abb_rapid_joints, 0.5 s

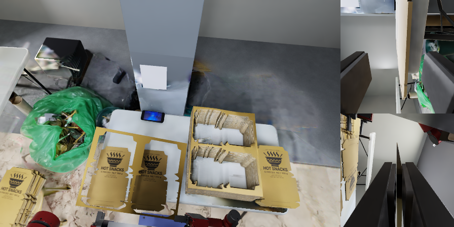R joints 87 -103 87 71 88 -86 -35, 145 -83 177, -1 99 17, -23 -17 96, 5. L joints -53 -84 140 -33 136 101 -71, 129 350 19, 100 0 -5, -5 0 -100, 46. Camera 77 -28 1398, 49 3 -87, 10 -99 2
T_ROB_R: MoveAbsJ [87.4,-102.8,86.6,70.8,88.0,-86.5,-34.7], vmax, fine, tool0;
T_ROB_R: g_MoveTo 4.7;
T_ROB_L: MoveAbsJ [-53.5,-83.7,139.7,-32.9,136.4,101.4,-70.8], vmax, fine, tool0;
T_ROB_L: g_MoveTo 45.8;

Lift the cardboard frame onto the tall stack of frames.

T_ROB_R: MoveAbsJ [81.4,-100.5,82.6,76.0,99.2,-75.1,-44.2], vmax, fine, tool0;
T_ROB_R: g_MoveTo 0.0;
T_ROB_L: g_MoveTo 46.0;
